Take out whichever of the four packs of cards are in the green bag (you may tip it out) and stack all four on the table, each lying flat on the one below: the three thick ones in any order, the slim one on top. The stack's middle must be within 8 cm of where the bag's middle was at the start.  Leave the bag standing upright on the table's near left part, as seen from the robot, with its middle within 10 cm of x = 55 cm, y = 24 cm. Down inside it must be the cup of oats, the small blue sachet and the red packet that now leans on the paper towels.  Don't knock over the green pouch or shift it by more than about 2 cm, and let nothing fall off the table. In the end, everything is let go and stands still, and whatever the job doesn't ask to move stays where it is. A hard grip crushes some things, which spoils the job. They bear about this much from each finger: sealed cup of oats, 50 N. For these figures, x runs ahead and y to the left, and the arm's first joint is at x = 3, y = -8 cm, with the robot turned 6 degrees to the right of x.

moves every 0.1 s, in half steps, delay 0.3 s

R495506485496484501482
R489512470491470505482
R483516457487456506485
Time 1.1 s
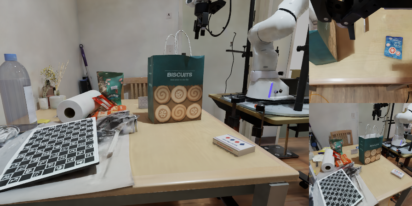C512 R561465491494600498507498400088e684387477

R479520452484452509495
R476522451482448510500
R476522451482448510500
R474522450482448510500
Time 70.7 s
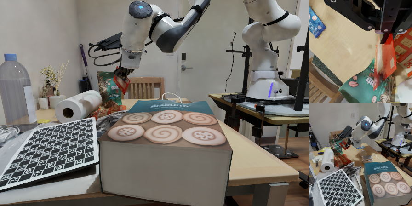C512 R465513450472564572568460562003e582414442

R517482493481514512497
R509494495490508507497
R505502494494506506497
R501504496495504506497
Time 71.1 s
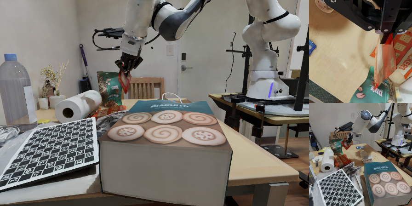C512 R468509449473573563578478559003e585407446

R499502496495504506497
hold
R496496501
R497496503
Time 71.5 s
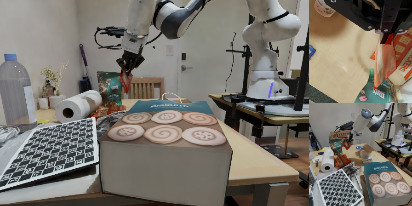C512 R470509448473574561580481557003e587405448

R499496503
hold
hold
hold
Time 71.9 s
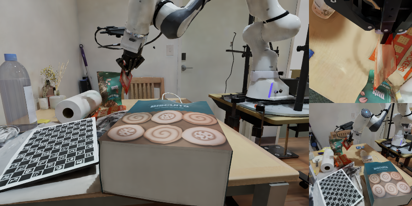C512 R469509448473575560581484557003e587405448

hold
hold
hold
hold
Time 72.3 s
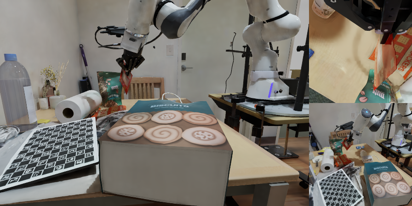C512 R470509448473575560581484557003e587405448

R508492493492514496497
R521486487485528492497
R531478480477542488497
R532472475474548485497
R533472473472550486497
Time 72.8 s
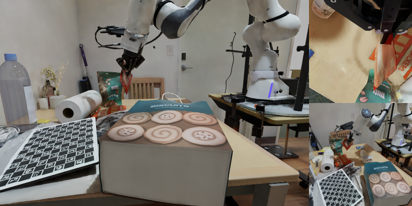C512 R470509448474576560582484555003e587405449

R533476471472550486497
R534482468472550484497
R535486466472550484497
R535492464472550484497
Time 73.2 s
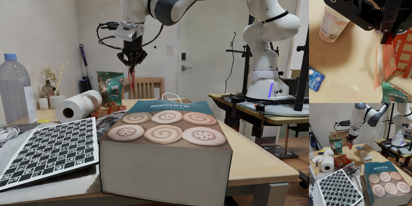C512 R475505446490584554592486538003e586404450

R534496462472550484497
R536502460469550482497
R535504458469550482497
R535506458469550482497
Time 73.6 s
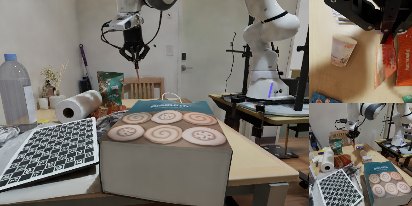C512 R482501443507591541598485516003e586404452

R536506455469548482497
R536506455469548482497
R540502454469548482497
R543500455469548482497
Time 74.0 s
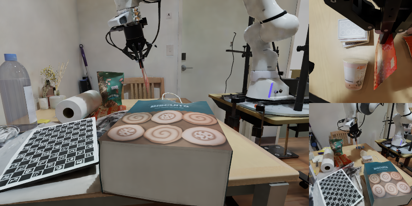C512 R487501439521595524598480493003e584404456

R547498456469548482497
R551496457469548480497
R556494457467546483497
R556492457467546483497
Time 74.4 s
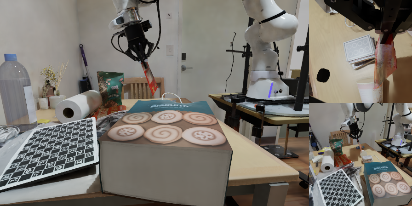C512 R491502435530595504592473473003e584404459

R554492458469548487497
R550498457469548487497
R548502458469548489497
R546508460469548489497
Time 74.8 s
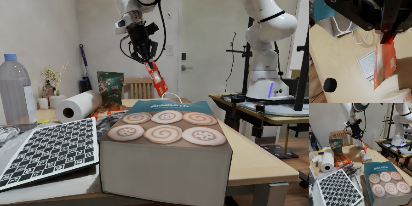C512 R498502430536592482581460456003e586401463

R543512464469548489497
R538514467469550489497
R533516471469550489497
R529516472469550489497
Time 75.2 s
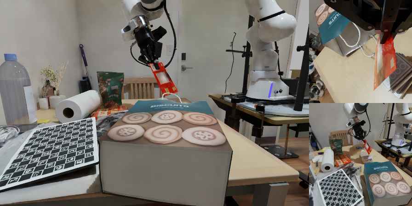C512 R504504426534586461566449445003e590397467

R527518473470550491497
R523520474470548491497
R521520474468548491497
R520522477469548493498
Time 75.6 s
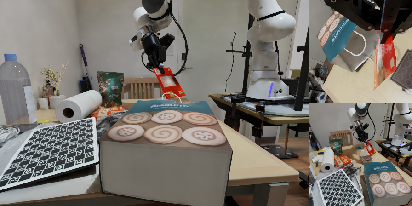C512 R508508423527576441547437439003e593394469

R516524478469546495498
R515526481469546495498
R513524481470546497498
R509522481470546497498
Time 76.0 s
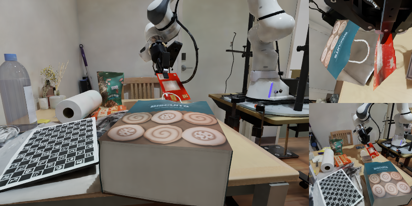C512 R512513420514566426525425439003e595392471

R505522482472548496498
R498532467477536501498
R492546454484524503498
R482548436491512505498
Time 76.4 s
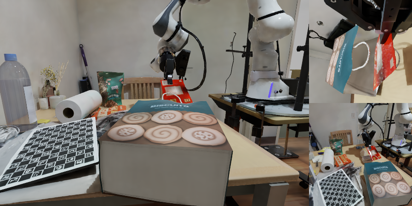C512 R516518417498554416505416446003e595392473

R472548423494506506498
R463544415496504508498
R453538410496502508498
R448536407497502509498
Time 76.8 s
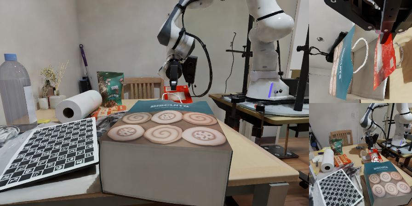C512 R519524412489549413496413452003e593394472

R448536407497500509498
R448538407497502509498
R449540409496502508498
R449540409496502508498
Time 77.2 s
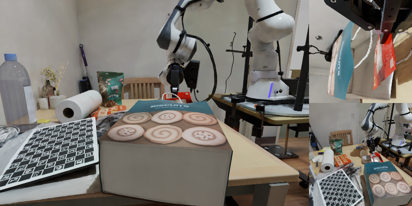C512 R518528400488548413496413452003e589397469

R450538415496502508498
R453532431497502509498
R456530438497502509498
R456526447497502509498
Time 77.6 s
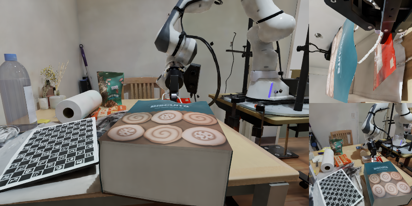C512 R516532389489548413496412452003e585402464

R457524450496502508498
R461522456496502508498
R462522459496502508498
R466520465498504507498
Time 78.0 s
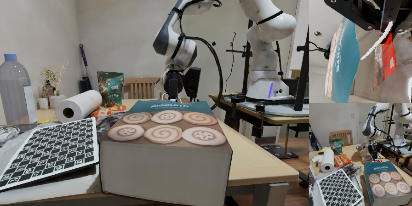C512 R514535381489548413497412452003e582406461

R467518466498504507498
R467518466498502507498
R468518466496502508498
R467520468496502508498
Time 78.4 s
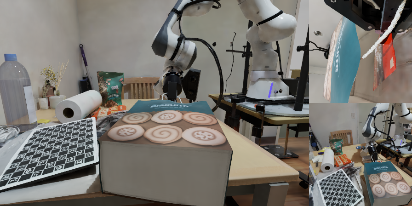C512 R513537378489548413496412452003e580408460

R468518472496502508498
R469516476498502507498
R471514480498504507498
R471512482498504507498
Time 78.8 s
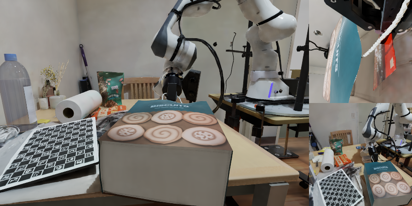C512 R512537376489548413497412452003e580409459

R473510481498502507498
R473510481496502508498
R478510484498502507498
R484512490
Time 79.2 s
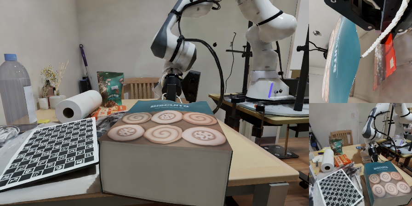C512 R512538375488548413496412452003e579410459

R491508497
R494502502
R497498503
R499496504
